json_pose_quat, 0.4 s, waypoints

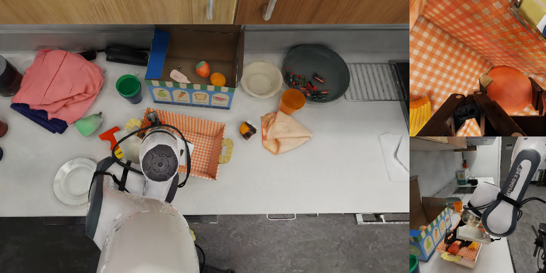R 624 214 60, 44 33 -84, 65 53 54, 51. Camera 416 -4 795, 29 9 -95, 30 -96 1
{"arm": {"position": [0.624, 0.214, 0.060], "rotation": [0.131, 0.415, 0.865, 0.253], "gripper": 0.051}}

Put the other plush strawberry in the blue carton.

{"arm": {"position": [0.630, 0.189, 0.152], "rotation": [0.106, 0.601, 0.743, 0.275], "gripper": 0.010}}
